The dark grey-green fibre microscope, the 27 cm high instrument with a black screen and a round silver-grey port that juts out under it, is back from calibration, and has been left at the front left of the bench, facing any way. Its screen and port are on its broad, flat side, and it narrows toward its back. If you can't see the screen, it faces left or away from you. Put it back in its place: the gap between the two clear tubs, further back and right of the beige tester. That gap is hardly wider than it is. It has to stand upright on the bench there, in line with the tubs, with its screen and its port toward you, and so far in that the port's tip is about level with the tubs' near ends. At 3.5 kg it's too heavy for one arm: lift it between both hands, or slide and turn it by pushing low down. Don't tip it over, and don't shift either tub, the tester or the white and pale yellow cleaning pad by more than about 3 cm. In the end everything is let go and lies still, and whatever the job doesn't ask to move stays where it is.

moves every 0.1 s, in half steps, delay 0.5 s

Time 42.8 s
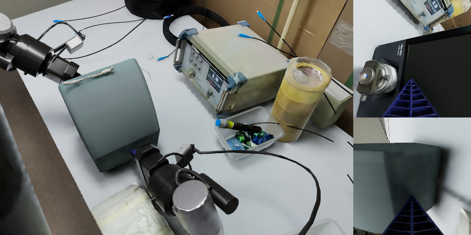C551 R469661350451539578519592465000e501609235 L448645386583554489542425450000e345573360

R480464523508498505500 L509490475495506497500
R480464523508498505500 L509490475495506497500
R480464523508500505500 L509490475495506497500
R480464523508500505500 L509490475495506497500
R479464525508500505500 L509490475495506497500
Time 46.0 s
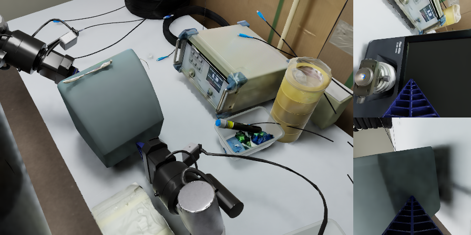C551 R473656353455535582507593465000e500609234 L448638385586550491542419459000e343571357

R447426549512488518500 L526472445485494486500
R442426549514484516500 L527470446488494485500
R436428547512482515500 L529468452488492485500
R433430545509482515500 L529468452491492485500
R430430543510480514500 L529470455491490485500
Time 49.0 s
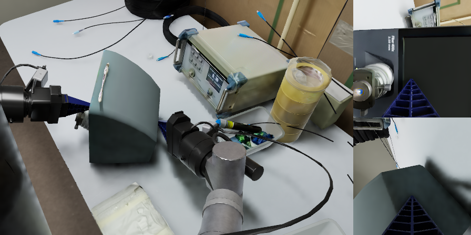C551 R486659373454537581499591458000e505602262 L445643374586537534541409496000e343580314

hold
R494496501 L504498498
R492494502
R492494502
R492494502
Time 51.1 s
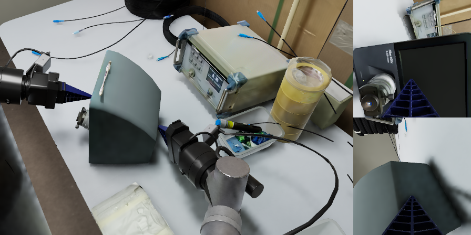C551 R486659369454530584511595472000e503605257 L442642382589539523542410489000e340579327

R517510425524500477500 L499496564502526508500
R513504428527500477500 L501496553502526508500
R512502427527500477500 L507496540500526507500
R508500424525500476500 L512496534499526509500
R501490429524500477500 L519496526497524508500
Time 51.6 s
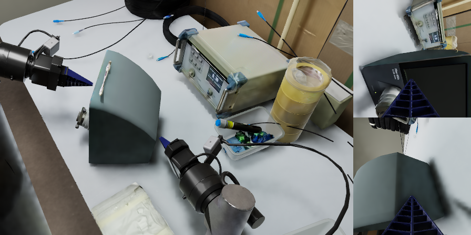C551 R488659359456521587526596490000e500609247 L440642394590543510544412481000e342578345

R492482431525502480500e430520462 L523496520498524506500
R493486452516502486500e427522484 L517500511498516503500
R486476481507508497500 L519500507498514503500
R464460496 L522502502497516505500
R446456496500504500500 L529496507498518503500
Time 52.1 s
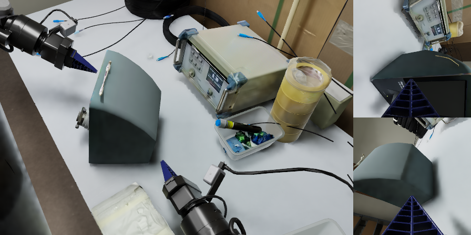C551 R489658339458507590548586517000e492613233 L442641406586550487544416469000e351576368

R445462507492504505500 L531500503497518505500
R443468518487504509500 L537500502497516505500
R444468524487504509500e461496480 L538500501498516503500
R464482512491504506500e475498487 L523500501499510502500
R471482515493504507500 L523500501497510501500
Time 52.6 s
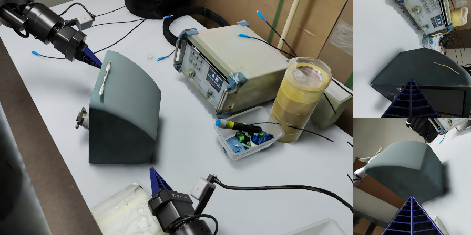C551 R482650332459500591554580524000e478615224 L448641408580553472542417464000e362576380

R470490517487504509500 L524502496496512502500
R469488518488502507500 L528500497496510502500e543494523
R475492513491502506500 L521502497496508502500e533490519
R482494510492502505500 L514504500499506502500
R486496507493502503500 L513500499499504502500
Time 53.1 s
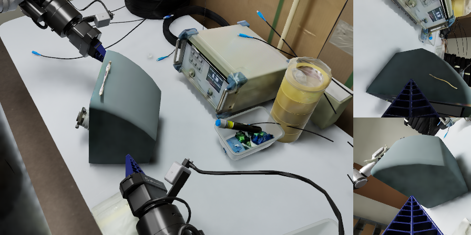C551 R470642336462505592549586515000e469615218 L455641409574555461540418460000e374578387

R490498505496502502500 L508500498499504502500
R496502502 L506500499
R498504503495502504500e513498494 L505502496498504499500
R496502507492502505500e515498495 L506502494497506501500
R494502506493502503500 L508502495497506501500e521490511
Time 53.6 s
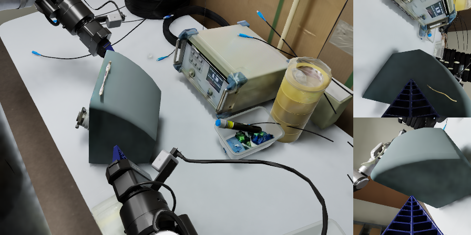C551 R463640340463510592544590507000e468614217 L460641408570555454538417459000e383577391

R496500507493502503500 L508500495497506501500e521486511
R497502505493502503500 L504504498
L502500497
R502504501
R503506499
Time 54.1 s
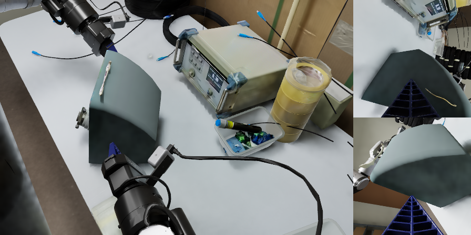C551 R461639341463513592540591504000e469614216 L462641408568555451538417458000e387578392

R503504499
R504504500
R506504499
R504506498
R503504499
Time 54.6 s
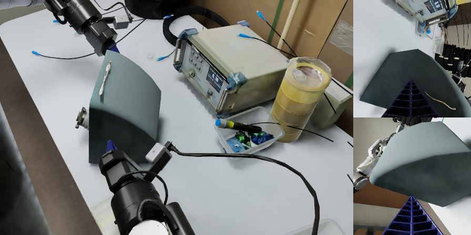C551 R460638343464515592538592500000e470614217 L463641407566555449537417458000e390576394

hold
hold
hold
R502502511501500503500 L501500487499498509500
R505504525502500504500 L501502472500494519500
R504502531 L499502464499496521500
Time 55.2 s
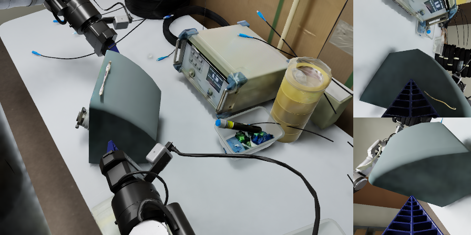C551 R460638343464515592539592500000e470614217 L463641407566555449537417458000e390576394

R503502528502500504500 L497502465498498518500
R501500520 L497502475499498513500
R501500513e518500509 L498502482499500509500
R502496508e521498501 L497502486
R500496504502500501500 L498500489
R500492504 L498498484497504501500
R500488507504502500500 L499498480496504500500
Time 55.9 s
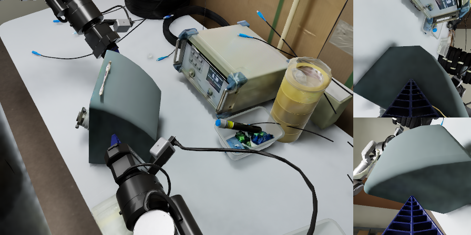C551 R461639348464513592536593501000e471616222 L464641401560563451550423462000e383571394

R502486508 L499496476494506498500
R502482511e515498503 L500494471491506499500e502492504
R504478512505502503500e519498503 L499494468491508499500e502492504
R505474515506502502500 L499492464491508499500
R505474515506502502500 L499492464491508499500
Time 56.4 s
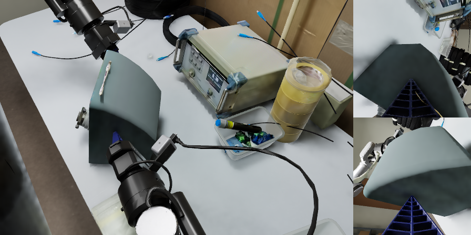C551 R462639350464512593536593502000e473616223 L464641400559565452553424462000e382569394

R505476515507502500500 L499492464491508499500
R505476515507502500500 L499492464491508499500
R505476515506502502500 L499492464491508499500
R505476515506502502500 L499492464491508499500
R505476515506504502500 L499492464491508499500
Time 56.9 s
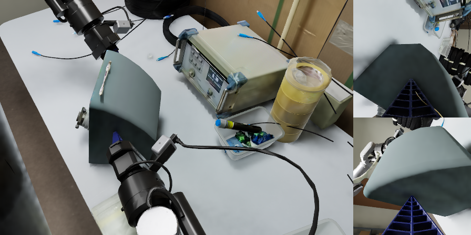C551 R462639350464512592535594502000e475615222 L464641400559565452553424462000e382568395

R505476515506504502500 L499492464491508499500
R505476515506504502500 L499492464491508499500
R505476515504502500500 L499492464492508497500
R505476515504502500500 L499492464492508497500
R505476515507502500500 L499492464491508499500
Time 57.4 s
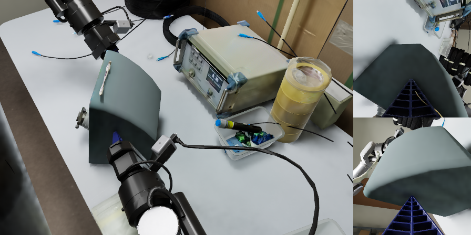C551 R462639350464512592535593502000e476615222 L464641400559565452553424462000e382567395

R505476515507504500500 L499492464491508499500
R505476515506504502500 L499492464491510499500
R505476515506504502500 L499492464491510499500
R505476515506502502500 L499492464491508499500
R505476515506502502500 L499492464489508498500
R505476515506502502500 L499492464489508498500
R505476515506504502500 L499492464491508499500
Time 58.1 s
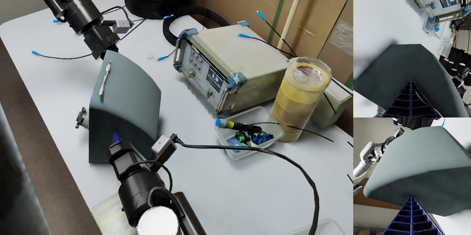C551 R462639350464512592536593502000e476615222 L464641400559565453553424462000e382567395

R505476515504504500500 L499492464491508499500
R505476515504504500500 L499492464491510499500
R505476515507502500500 L499492464491510499500
R505476515507502500500 L499492464491508499500
R505476515506502502500 L499492464489508498500
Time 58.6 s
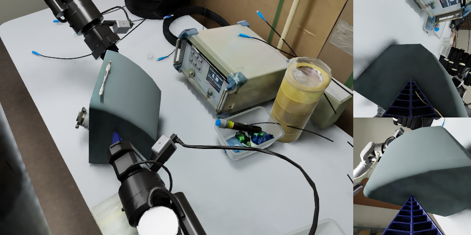C551 R462639350464512592535594502000e476615222 L464641400559565452553424462000e382567395

R505476515506504502500 L499492464489508498500
R505476515506504502500 L499492464491508499500
R505476515506502502500 L499492464491508499500
R505476515506502502500 L499492464491508499500
R505476515506502502500 L499492464491510499500
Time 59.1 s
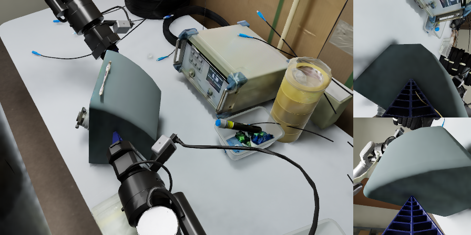C551 R462639350464512592536593502000e476615222 L464641400559565452553424462000e382567395

R505476515506504502500 L499492464492510497500
R505476515506504499500 L499492464491508499500
R505476515506504499500 L499492464489508498500
R505476515506502502500 L499492464491508499500
R505476515506502502500 L499492464491508499500
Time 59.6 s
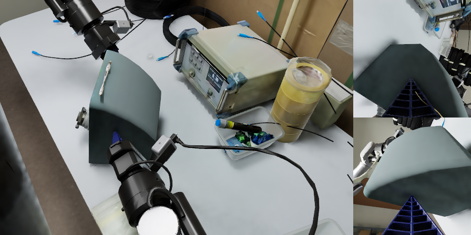C551 R462639350464512592535594502000e476615222 L464641400559565452553424462000e382567395

R505476515506502502500 L499492464491508499500
R505476515506504502500 L499492464491508499500
R505476515506504502500 L499492464491508499500
R508466522509504501500 L502490453489510498500
R510456525511504502500 L501486443488512497500
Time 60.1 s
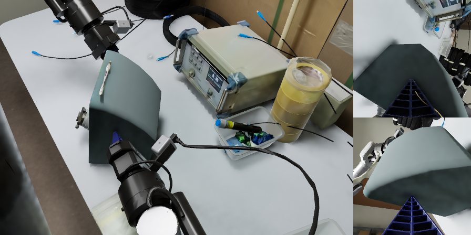C551 R462639350464512592536593502000e476615222 L464641400559565452553424462000e382567395

R512446529512504503500 L499484435485514497500
R513438532513506501500 L498480430482516498500
R513432532513506501500 L498474430482516498500
R511428531515506503500 L498468430483516496500
R513418528515506503500 L501456429482516495500
R514412526513506501500e528496501 L503444428482516495500
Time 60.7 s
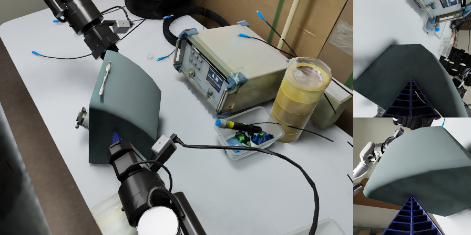C551 R462639350463512592535594502000e476615222 L464641400559565453553424462000e381567395

R514402526514506500500e531494501 L503434428482518495500
R511400524514506500500 L501432429482518495500
R514402519514508500500 L501434425481518497500
R518406516513508499500 L502438423481518497500
R527418510511510498500 L508448417477518495500
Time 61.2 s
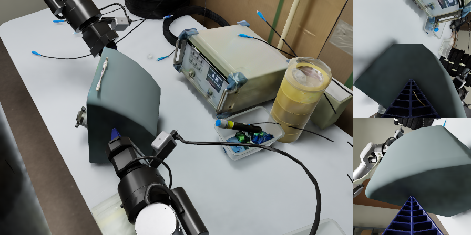C551 R462635350463512592534594502000e477615222 L463638400559566454554425462000e380564395

R533426504511512498500 L514456412475518494500
R542440494508516498500 L521466401473518494500
R546448487506518499500 L528468394470520490500
R551452480504518498500 L532470387470520490500
R553452477505518496500 L532468385470520490500e516522501
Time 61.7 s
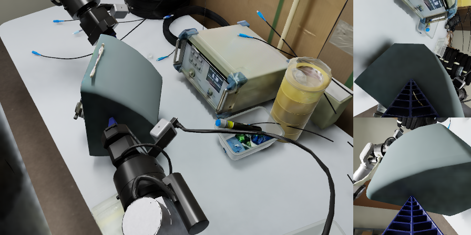C551 R462625349464513592535594500000e482613219 L464628399560565453553424462000e379558395

R552454474505518496500 L528470380470520490500
R548454474504518498500 L532468380472518489500
R545452474504516498500 L530464379472516489500
R541452474506516499500 L529462378473516490500
R538454474506516499500 L527462377473518490500
